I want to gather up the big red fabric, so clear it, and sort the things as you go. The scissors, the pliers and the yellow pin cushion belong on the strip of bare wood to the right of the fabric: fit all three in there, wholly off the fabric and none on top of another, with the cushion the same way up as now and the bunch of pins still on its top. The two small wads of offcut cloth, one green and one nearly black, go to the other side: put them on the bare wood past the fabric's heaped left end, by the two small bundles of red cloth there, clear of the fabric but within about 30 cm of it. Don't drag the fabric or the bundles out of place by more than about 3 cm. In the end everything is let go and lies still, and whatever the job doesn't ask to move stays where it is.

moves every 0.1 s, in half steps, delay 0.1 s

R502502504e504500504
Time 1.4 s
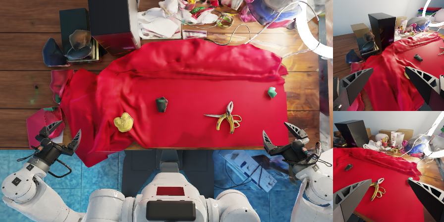C589 R606715238471558576594501535089e598683116 L403714240533558574591500459090e415717133

R510510513498500502500e518498514
R517524526495500507500e535496528
R525536539491498507500e551492544
R530550549489498507500e561490561
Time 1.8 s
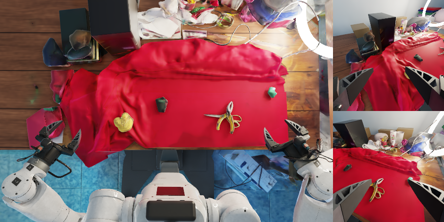C589 R609718242469559575593504535089e603683121 L403714240533558574591500459090e415717133

R533562559485498508500e567486575
R536576564481498506500e569484589
R536586568478498502500e566482603
R536592568476500499500e557482612
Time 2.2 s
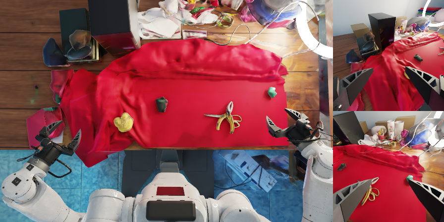C589 R616731254466566567593512535089e615680136 L403714240533558574591500459090e415717133

R536594568475500493500e548480619
R538592566475498489500e538480622
R537586562474498487500e526480624
R539574560478500482500e515482617
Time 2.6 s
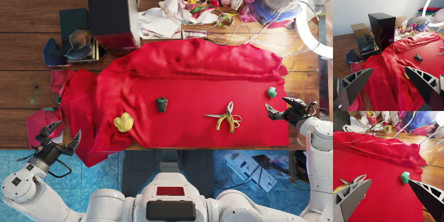C589 R624749267470578555593513533089e624676159 L403714240533558574591500459090e415717133

R538562554482498480500e504484606
R535550546486498480500e499486593
R529534543490498483500e493490577
R522522532492498487500e493490559
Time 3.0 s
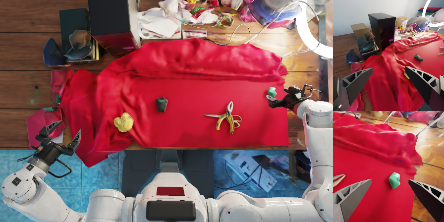C589 R632761278481587545594504533089e626673179 L403714240533558574591500459090e415717133

R516510520495500491500e494492535
R507504507e498498514
hold
hold
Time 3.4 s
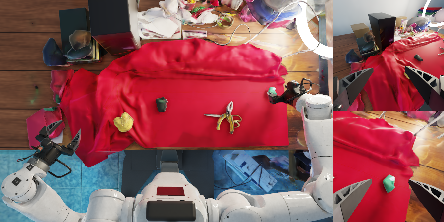C589 R634763281485589542594500533089e625672186 L403714240533558574591500459090e415717133

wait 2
R500518502e499502508
R496556504500508502500e495506527
R494586503500514502500e490512537
R497580492498510498500e492514533
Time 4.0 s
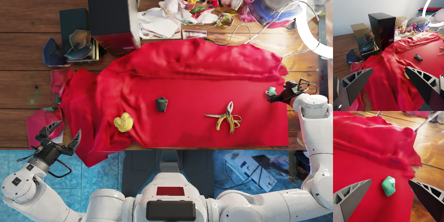C589 R634769283486589544596501529089e624673188 L403714240533558574591500459090e415717133

R499540490e496508515
R500510496
hold
hold
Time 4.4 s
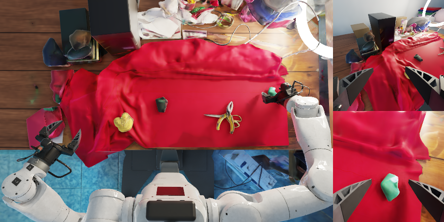C589 R634777282488589544597500526089e623674192 L403714240533558574591500459090e414717133

hold
Le498498500
L498500504498504504500e488492501
L497500510499508508500e476484505
L496500517497512512500e464476506
L496498521496516517500e455466511
L497498527496520521500e445456516
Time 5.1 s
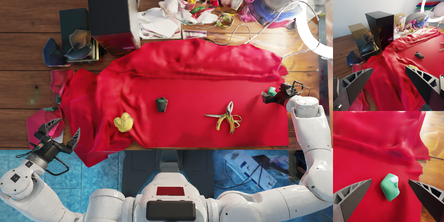C589 R634777282488589544597500526089e623674192 L402714242534561572588506453090e409713134

L500500532495524523500e440448521
L504502538493528525500e435440530
L509502545493532527500e432432538
L516506551493534527500e435426548
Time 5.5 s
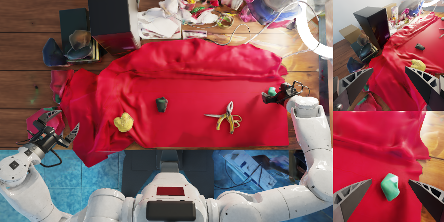C589 R634777282488589544597500526089e623674192 L402713249534569564576519438090e397703140

L524510554493538527500e438422557
L533514557493542527500e443418569
L543518559493542527500e449416580
L555524560493544525500e458416591
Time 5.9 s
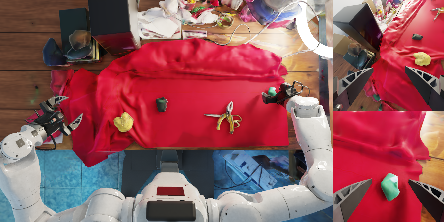C589 R634777282488589544597500526089e623674192 L407715261536578552552530420090e386688152

L567532557491548523500e469418602
L575540554490548521500e480422611
L586548551490550519500e493428618
L595556541490550517500e508438624
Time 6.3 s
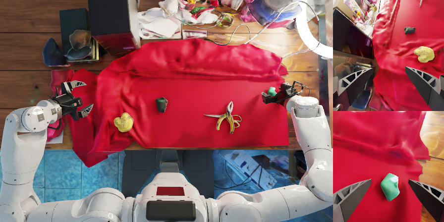C589 R634777282488589544597500526089e623674192 L420720273537586536517532407090e380672172

L606564532488550515500e521446626
L610560526489550513500e532452625
L615562519491550509500e544462622
L617572503489548505500e553474615
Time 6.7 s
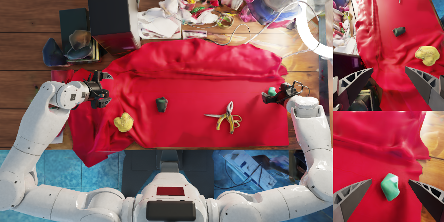C589 R634777282488589544597500526089e623674192 L442732279538591517480526406090e385662196

L618572491489546505500e561484608
L615570481488544503500e568492599
L612568473488542501500e571498591
L605564468490538499500e571504578
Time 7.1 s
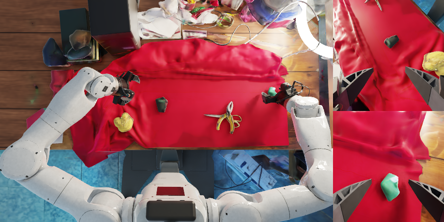C589 R634777282488589544597500526089e623674192 L465745278538592499450519415090e397658217

L598558461490536497500e570508568
L588552458490532497500e567512557
L578546459492526499500e562514547
L566538462492522499500e553512538
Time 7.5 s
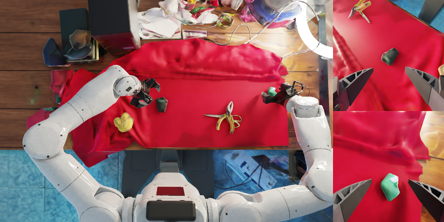C589 R634777282488589544597500526089e623674192 L484756271538591484432516429090e410660230

L553530468492518497500e544512529
L537522476496512498500e532508518
L520514484498506498500e517504510
L509506493e507502505
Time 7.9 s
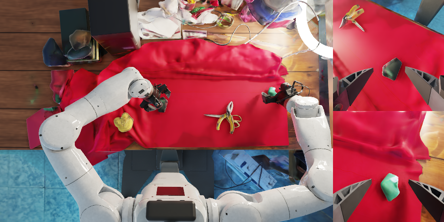C589 R634777282488589544597500526089e623674192 L493761265537590476424514436090e417661235

L502502498
hold
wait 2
L504522498e517500508
L508564497498500500500e551498522
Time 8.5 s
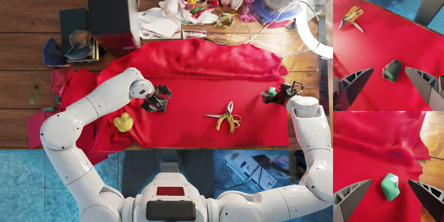C589 R634777282488589544597500526089e623674192 L494762265537590476424514437090e419661236

L500592504e576498532
L491576511500500504500e567498525
L491536507e533498510
L496508500
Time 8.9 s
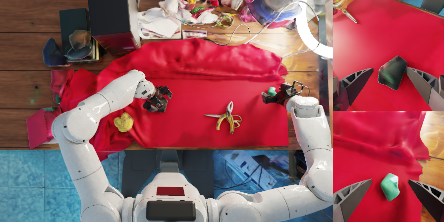C589 R634777282488589544597500526089e623674192 L494776266537589475424514436090e430661240

hold
hold
hold
R500500500500500500460 L500498502502498500460
R500500502500500500460 L500500502502500500460
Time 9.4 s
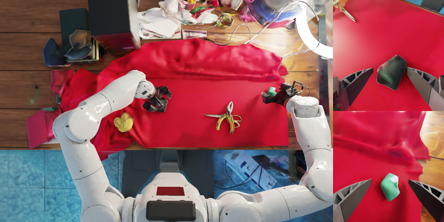C589 R634777282488589544597500526083e623674192 L494776266537590476424514436083e430661241

R500500500500500500460 L498500500500500500460
R500500500500500502460 L498500502500500500460
R500500500500500502460 L500500500500500500460
R502500500500502500468 L500500500500500500466
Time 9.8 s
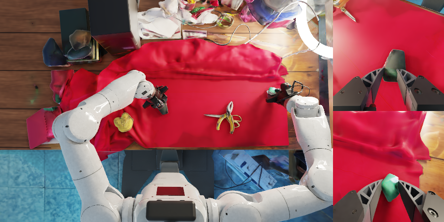C589 R634777282488589544597501526031e623674192 L494776266537590476424514436034e430661240

R500500500500500500470 L500502500500500500468
R498500500498500500470 L500500500500500500469
R500500500500500500470 L500500500500500500469
L498490498500500500471
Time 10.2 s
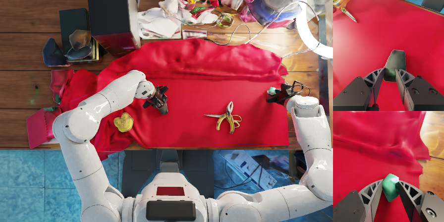C589 R634777282488589544597501526030e623674192 L494776266537590476425514436029e430661240

L496480496500500500472
L494474497500500502477
L494472497500500502495e512462497
L500468500e516458496
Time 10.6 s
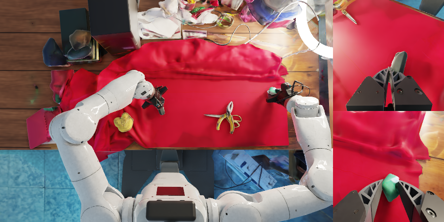C589 R634777282488589544597501526030e623674192 L493773265537590476424514436005e429658240

L498468502
L500468502
L500470498
L500468498
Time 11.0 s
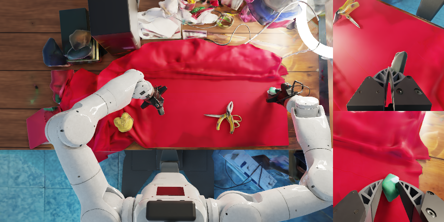C589 R634777282488589544597500526030e623674192 L492767265536590476424513436004e430652239

L500468500e503470492
L500468502e503470492
L500468500
L500468498
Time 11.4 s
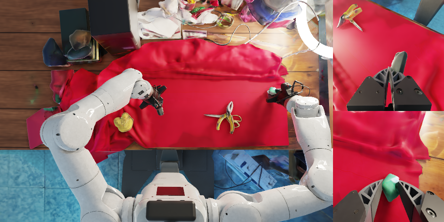C589 R634777282488589544597500526030e623674192 L492762264536590476424514436004e430647237

L500468500
R500490500 L500468500
R500482500 L500468500
R498474504 L500468500
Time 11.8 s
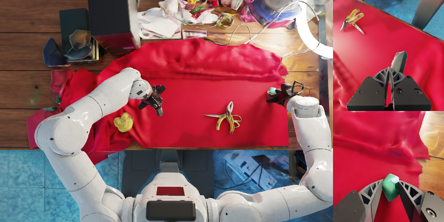C589 R634776281488589543597500526030e623674191 L491756264536590476424513436004e428643235

R498474504 L502468500
R498474504 L502468498
R500474504 L500468498
R498474504 L500468500
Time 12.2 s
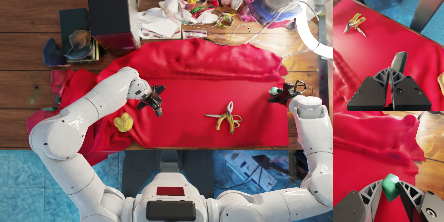C589 R634772281488589543597500526030e624673189 L491751263536590476424513436004e427640233

R498474504 L502468500
R498474502 L502468500
R500474504 L500468498
R500482504 L502478500
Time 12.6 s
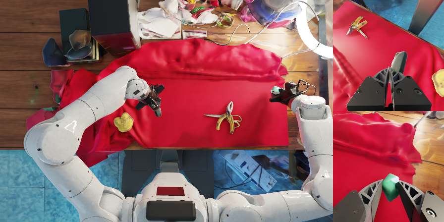C589 R634767281488589543597500526030e625673187 L490746262536590476424513436004e426637231

R498490504 L504488502
R498496502 L504496500
L504496500
L504496502
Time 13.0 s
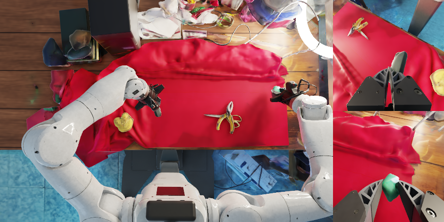C589 R634766282488589544597501526030e625672186 L490744262536590476424514436004e425636230

L504496502
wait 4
L515526512496488502497e516516516
L548588531489464511497e556556550
L576644530482448518497e588596568
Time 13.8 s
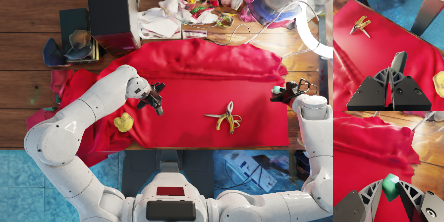C589 R634766282488589544597501526030e625672186 L493747266537590478430512430004e428639232

L569632504482460516497e579592553
L535570488491486507497e539550524
L509520493
hold
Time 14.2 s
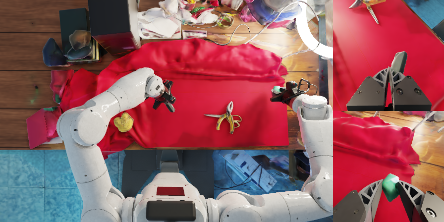C589 R634766282488589544597500526030e625672186 L503766268534591478447500415004e439651241

hold
hold
L500502500500500500540
L500502500500500500540
L500502500500500500540
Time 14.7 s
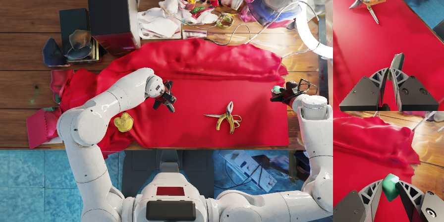C589 R634766282488589544597500526030e625672186 L503766268534591478447500415024e439651241

L498502500500500500540
L498500500500500500540
L500500502500500500527
L500500500500500500511
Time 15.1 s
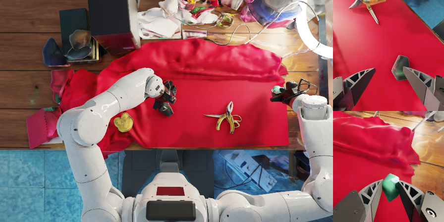C589 R634766282488589544597500526030e625672186 L503766268534591478447500415083e439651241

hold
hold
hold
hold
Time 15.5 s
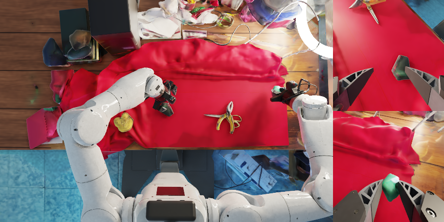C589 R634766282488589544597500526030e625672186 L503766268534591478447500415089e439651241

L500490500
L500480500
L500472502
L500472502
L500472502
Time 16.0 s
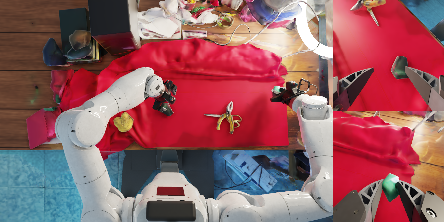C589 R634766282488589544597500526030e625672186 L503763268534592478446500416089e439649240

L502472502e505476493
L502482502e507482495
L500492502
hold
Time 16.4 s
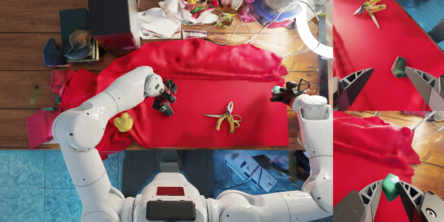C589 R634766282488589544597500526030e625672186 L503759268534591478446500416089e439646239

hold
hold
L499504490496494496500
L494510483491488493500
L490516481489486493500
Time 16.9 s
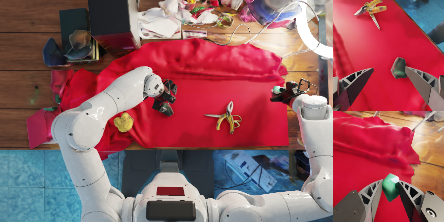C589 R634766282488589544597500526030e625672186 L503759267536591478448500414089e438646239

L490518481487486493500
L492518481489488493500
L492520481489488495500
L494522483491490495500e496510502
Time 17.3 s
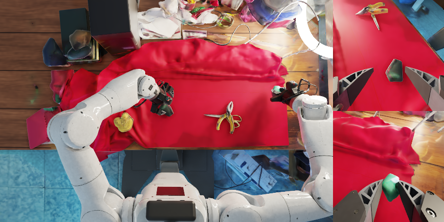C589 R634766282488589544597500526030e625672186 L501762263542587475456495410089e434649239

L494524487493492495500e502510504
L495516491496496498500
L497516494
L500518496498498498500
